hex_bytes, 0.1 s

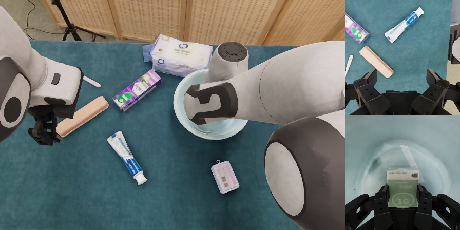R 149 816 362, 0 100 0, 87 0 -49, 43. L -243 545 208, -1 100 -2, -8 -3 -100, 85. Camera 848, 2 93 38, 100 -2 0

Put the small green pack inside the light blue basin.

800800800800800800F7C800800800800800800000
